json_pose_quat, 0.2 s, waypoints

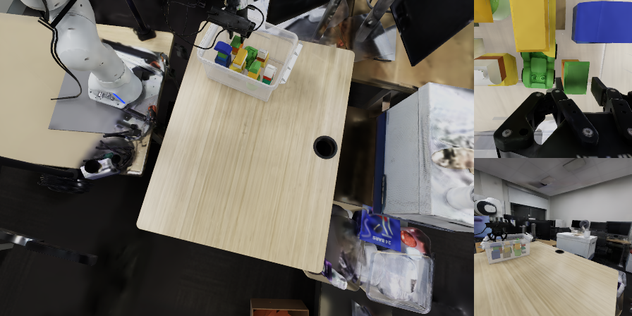R 453 192 94, 1 0 -100, -95 31 -1, 43. Camera 531 -458 876, -3 22 -98, 99 12 0
{"arm": {"position": [0.453, 0.192, 0.094], "rotation": [0.002, -0.589, 0.808, -0.003], "gripper": 0.043}}

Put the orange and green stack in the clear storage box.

{"arm": {"position": [0.452, 0.192, 0.164], "rotation": [-0.001, -0.589, 0.808, -0.001]}}
